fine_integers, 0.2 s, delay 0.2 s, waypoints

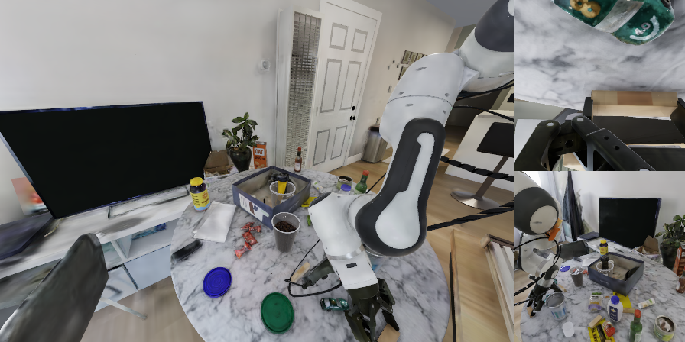R 248 222 14, -63 11 -76, -18 -98 0, 75. Camera 330 533 530, 65 -61 -44, -69 -72 -3
24830,22246,1376,-28840,2573,10534,7469

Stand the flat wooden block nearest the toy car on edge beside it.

27080,21903,3254,-28767,2596,10569,3421
